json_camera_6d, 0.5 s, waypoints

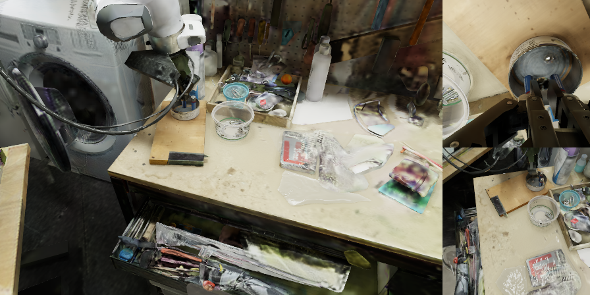R -105 -147 924, 11 60 79, -81 -40 42, 14. Camera 617, 1 -73 -68
{"arm": {"position": [-0.105, -0.147, 0.924], "rotation": [-0.569, 0.693, -0.443, -0.815, -0.402, 0.418], "gripper": 0.014}}

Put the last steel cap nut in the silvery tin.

{"arm": {"position": [-0.105, -0.120, 0.950], "rotation": [-0.567, 0.694, -0.443, -0.816, -0.400, 0.417], "gripper": 0.000}}
